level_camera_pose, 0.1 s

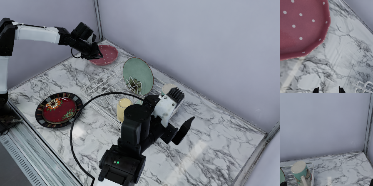R 103 483 388, 67 14 73, 71 16 -69, 93. L -221 747 968, 50 77 40, 86 -48 -17, 24. Camera 865, 0 73 68, 100 0 0
R526621347567514573571516431093 L445687492550577540586452483024

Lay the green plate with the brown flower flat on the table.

L452675488565565539575453453024
